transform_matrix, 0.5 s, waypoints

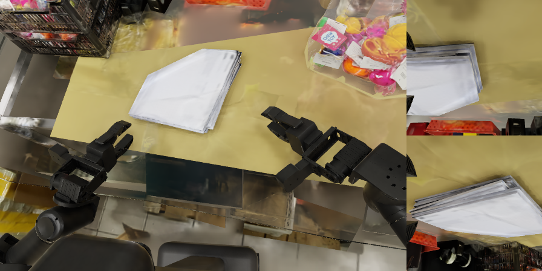R 451 -252 140, 61 61 -50, 35 35 87, 47. L 427 163 103, 80 -30 -52, 50 -17 85, 47. Camera 160 -196 852, 32 16 -93, 6 -99 -15
right matrix: -0.708 0.355 0.611 0.451 0.706 0.352 0.614 -0.252 0.003 0.866 -0.500 0.140; gripper: 0.047
left matrix: 0.340 0.496 0.799 0.427 0.940 -0.168 -0.296 0.163 -0.013 0.852 -0.524 0.103; gripper: 0.047

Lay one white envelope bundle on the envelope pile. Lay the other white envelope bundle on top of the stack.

right matrix: -0.712 0.354 0.607 0.450 0.703 0.362 0.612 -0.252 -0.003 0.862 -0.507 0.140
left matrix: 0.358 0.484 0.798 0.420 0.934 -0.184 -0.306 0.209 -0.001 0.855 -0.518 0.145
